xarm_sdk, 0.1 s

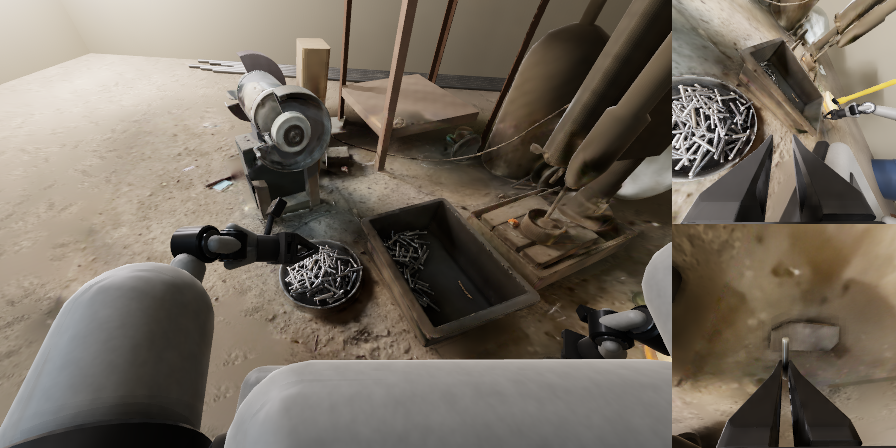R 271 -476 63, 6 -4 -100, -47 -89 1, 7. L 466 117 247, 32 -83 -45, -48 -56 68, 23. Base. Camera 65 59 748, 69 0 -72, 0 -100 0
right.set_servo_cartesian([271.5, -475.5, 63.4, 179.3, -4.0, -27.7])
right.set_gripper_position(65)
left.set_servo_cartesian([466.4, 116.8, 246.9, 123.8, -35.5, 0.0])
left.set_gripper_position(213)
base.move(0.0, 0.0, 0.0)

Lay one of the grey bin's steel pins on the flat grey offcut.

right.set_servo_cartesian([276.1, -479.8, 61.1, 179.7, -4.6, -29.5])
right.set_gripper_position(0)
left.set_servo_cartesian([466.4, 116.9, 246.8, 124.0, -35.5, 0.0])
left.set_gripper_position(223)
